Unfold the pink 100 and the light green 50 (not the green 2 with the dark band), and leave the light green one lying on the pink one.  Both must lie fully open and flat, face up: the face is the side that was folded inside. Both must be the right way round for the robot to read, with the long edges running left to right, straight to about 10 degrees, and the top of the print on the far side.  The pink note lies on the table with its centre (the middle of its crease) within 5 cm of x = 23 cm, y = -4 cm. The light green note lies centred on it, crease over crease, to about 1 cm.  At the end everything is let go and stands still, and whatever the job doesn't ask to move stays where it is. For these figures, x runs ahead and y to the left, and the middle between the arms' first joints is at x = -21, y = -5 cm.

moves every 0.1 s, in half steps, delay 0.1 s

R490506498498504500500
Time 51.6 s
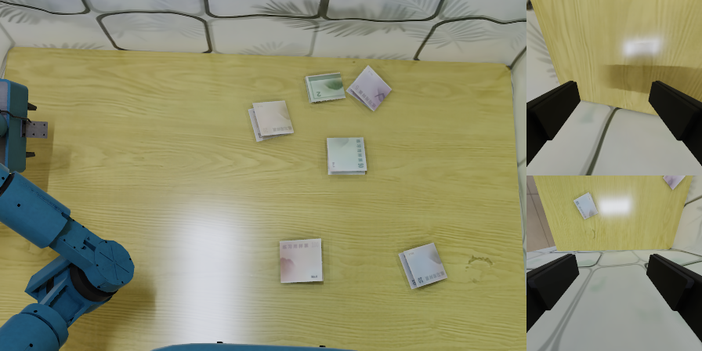C574 R606733322498600501505499600072e566613278 L401786351499596530496529405072e443759286

R482508497498506500500 L489498502
R479510494498506500500 L489498502
R479510494496508499500 L494498501
R478510496496508499500e502498498 L494498501
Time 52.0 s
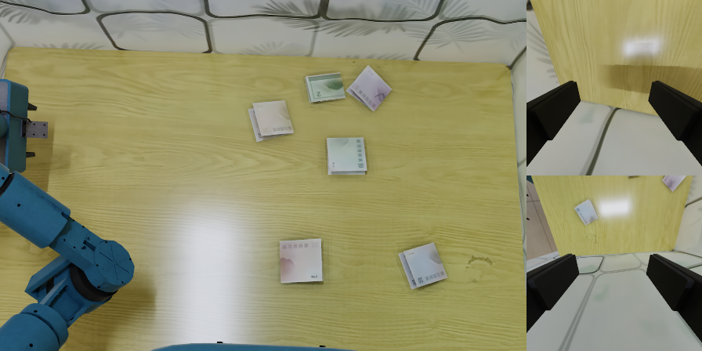C574 R603734321497600500509500600072e564614278 L401786351499596529496529404072e443759286

R478512496496508501500e511494498 L494498501
R476510496498506502500 L496498499
R481510495498506500500
R481510495496508499500
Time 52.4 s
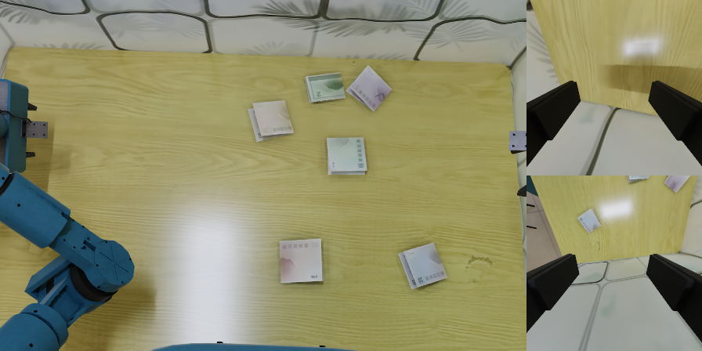C574 R597737320495600498515503599072e563614277 L401786351499596529496529404072e443759286

R480512497496508499500e508496499
R478512496496506499500e514492498
R476510496498506502500
R478510496498508502500
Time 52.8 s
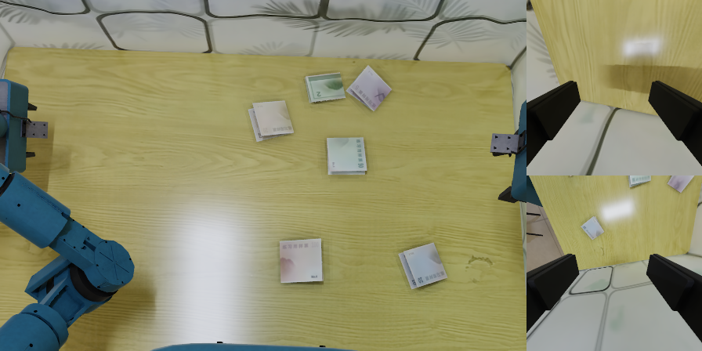C574 R591740319494600495522506597072e563614277 L401786351499596529496529404072e443759286

R478510496496508499500
R478512496496508499500e506498501
R480510497498506500500e516492501
R478510496498506502500
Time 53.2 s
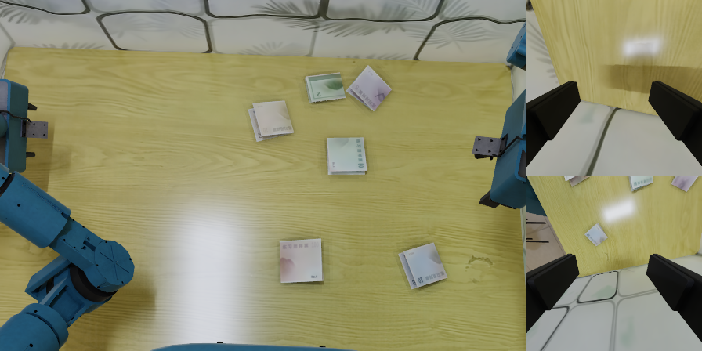C574 R586742318493599493529509595072e561615277 L401786351499596529496529404072e443759286

R478510496496508499500
R478512496496508499500
R480512497498506500500e513496504
R480510497498506500500e522492504
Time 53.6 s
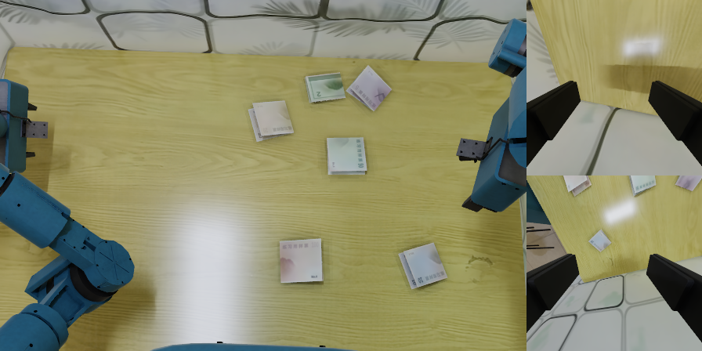C574 R581745317492599491535511593072e560616278 L401786351499596529496529404072e443759286

R476510496498506502500
R478512498496508501500
R478510498496508501500
R478512496498506500494e507500505
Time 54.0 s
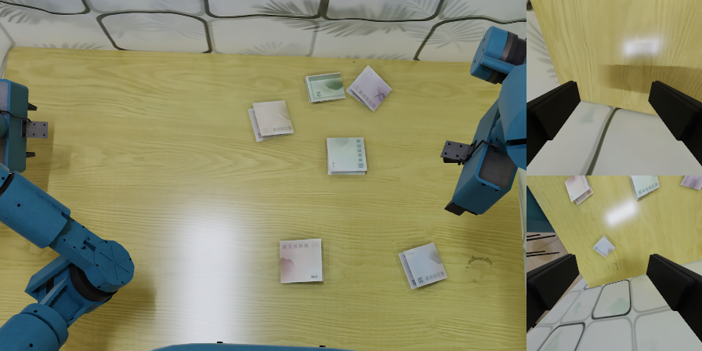C574 R575747316490599489540514590072e562616279 L401786351499596529496529404072e443759286

R480512497498506500494e513498504
R478510496498506502500
R478512496496508499500
R478512498496508499500
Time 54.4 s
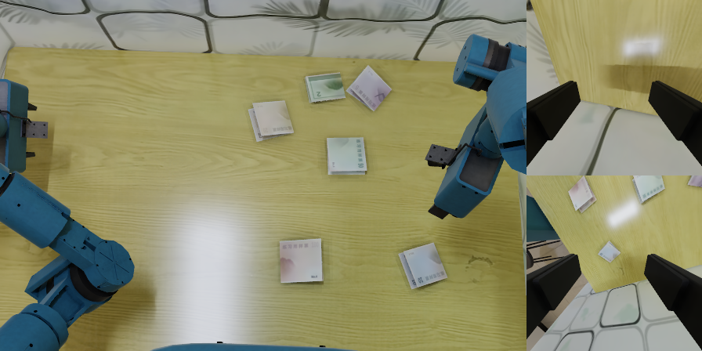C574 R570750314489599487546517587067e562617280 L401786351499596529496529404072e443759286

R478512498498508502500e513500508
R478512496498508502500e521498510
R480510497498506502500
R482512497498506500500
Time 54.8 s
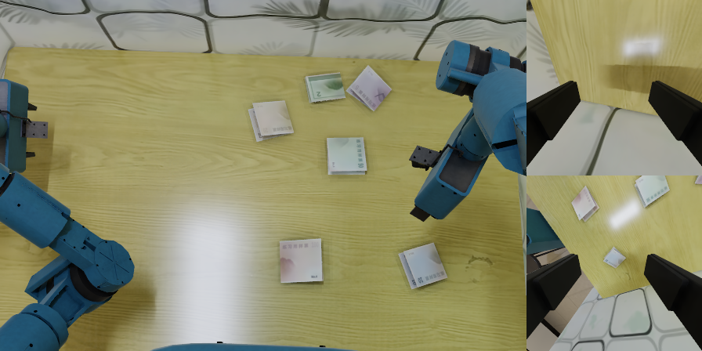C574 R565752313486598485551520584067e563618281 L401786351499596529496529404072e443759286

R480514497496508499500
R480514497496508499500e510506514
R480514497496508499500e518502515
R478514496498508502500
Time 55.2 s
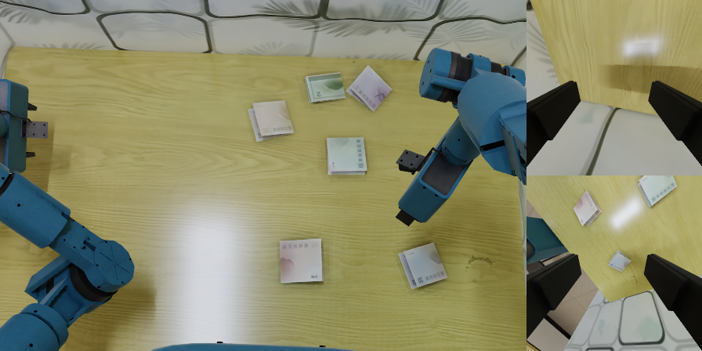C574 R560755312485598484557522579067e562620283 L401786351499596529496529404072e443759286

R478516496498508502500
R480514497496508501500
R490508500
R490510500498506500500e514502512
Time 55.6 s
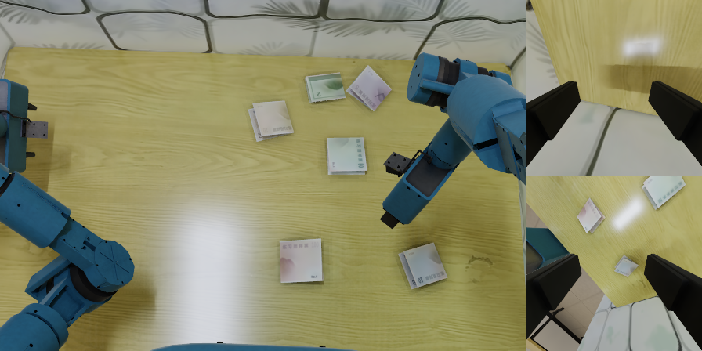C574 R556758311483597483561524575067e562621285 L401786351499596529496529404072e443759286

R484516497498508500500e516504515
R481518495496508501500
R481518495496510501500
R482518497498510500500
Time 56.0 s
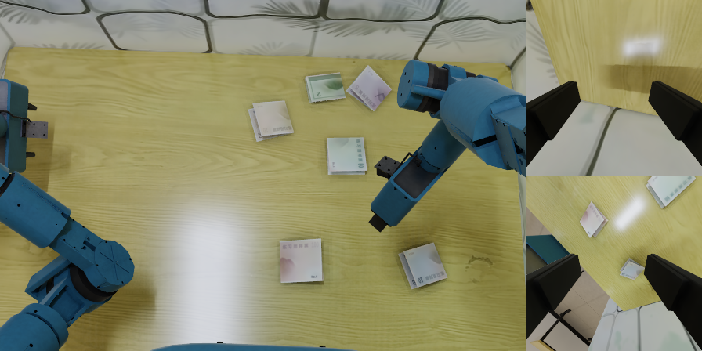C574 R552761310481596481566527570067e564623288 L401786351499596529496529404072e443759286

R482516497498510500500
R488512498498506500500e515506517
R488514498496506501495e523508520
R485518495495510503495
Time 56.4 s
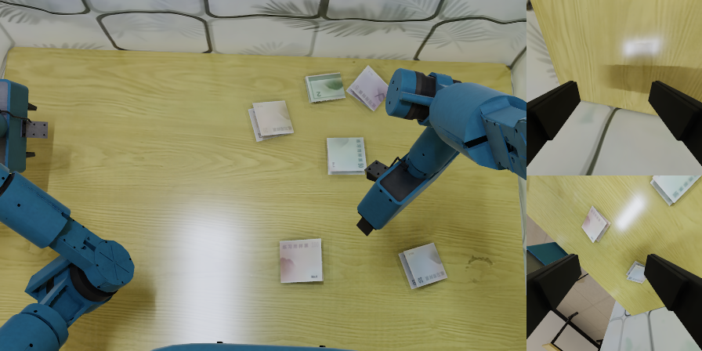C574 R548765309479596480571529565066e563625290 L401786351499596529496529404072e443759286

R485522495496512501500
R485522495496510501500
R485522495496510501500
R487518496496510499500e515512519
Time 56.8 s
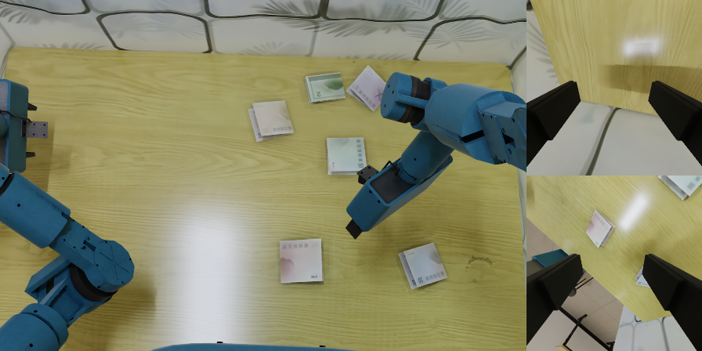C574 R544769307476595478575533557063e564629293 L401786351499596529496529404072e443759286

R488520496496510499500e519512521
R487522496498510502500
R487524494496512501500
R487524494496512501500
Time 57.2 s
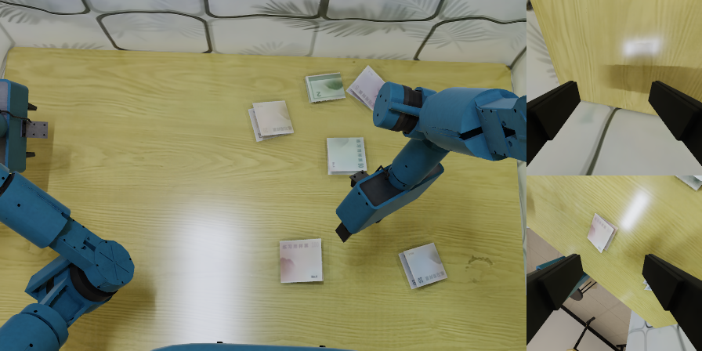C574 R541773307474594478579534551063e566631296 L401786351499596529496529404072e443759286

R489524494496512501500
R492518497496508501500e519516519
R492520497496508501500e521516522
R489522494496512501500
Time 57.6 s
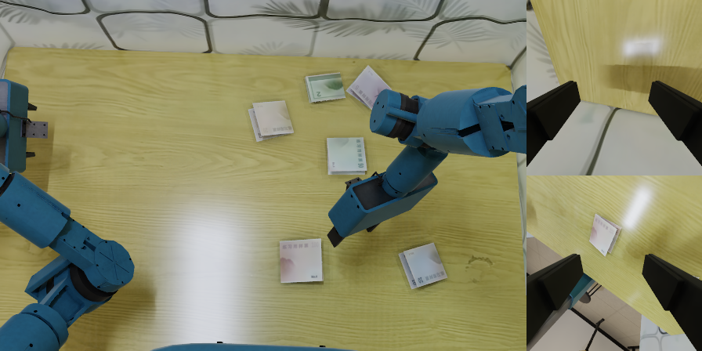C574 R538778304470593477583537541063e568636301 L401786351499596529496529404072e443759286

R491524494496512501500
R491526494496512501500
R491526494496512501500
R494518497498508502500
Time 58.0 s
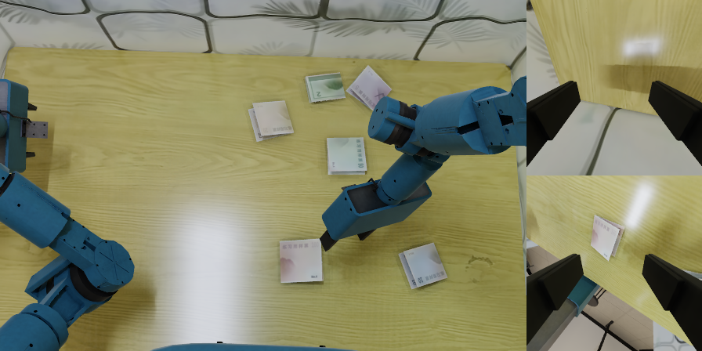C574 R536783303467591477586539531063e569640304 L401786351499596529496529404072e443759286

R492518497498508502495
R490522496496510501495
R491526494496512501500
R491524494496512501500
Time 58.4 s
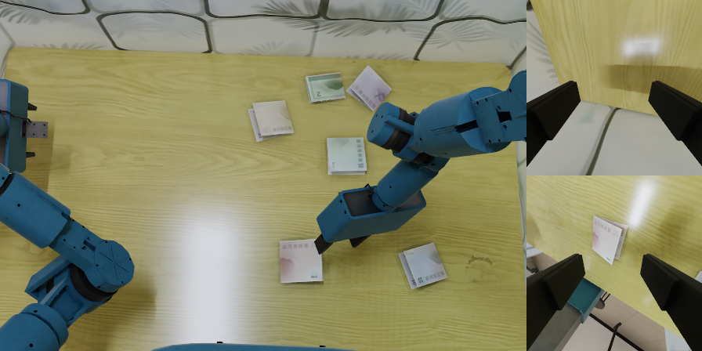C574 R533787302464590477588541523059e571645307 L401786351499596529496529404072e443759286

R491522494496510501500
R492520497496508499500
R494518497498508500500
R494516497500506500500
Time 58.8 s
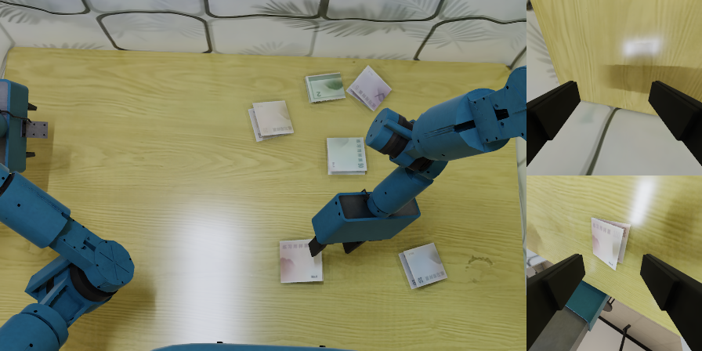C574 R531791301461589477589543515059e572649310 L401786351499596529496529404072e443759286

R494514497498504502500
R496514497498504502500
R496512499498504500500
R496512499498504500500
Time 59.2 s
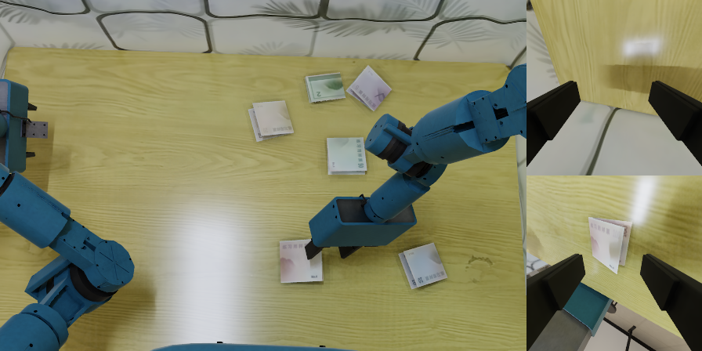C574 R530794299460589477589543510059e573652312 L401786351499596529496529404072e443759286

R498512500
R498510500500502500500
R498508500
R500506502500502500500
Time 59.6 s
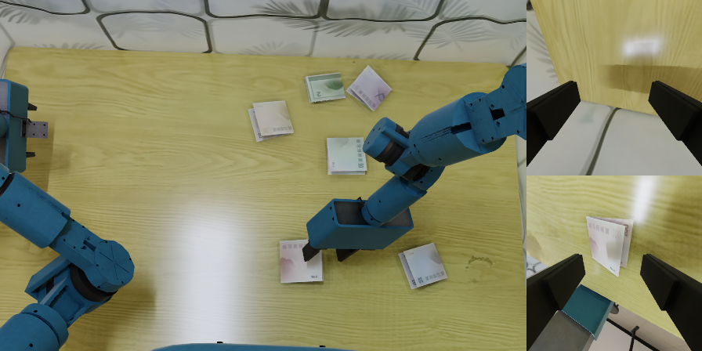C574 R529796299459588477590544507059e573655313 L401786351499596529496529404072e443759286

R500506502
R500506502500502500500
R500506500
R500506500500502500500
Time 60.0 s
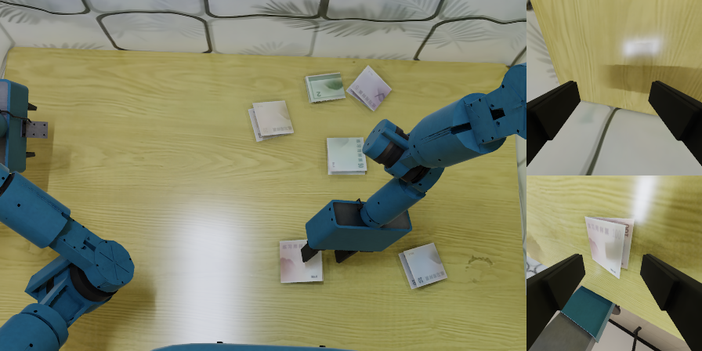C574 R528797298458588478590544505059e573656313 L401786351499596529496529404072e443759286

R500506502
R500506502
R500506502500500500500
R500504500
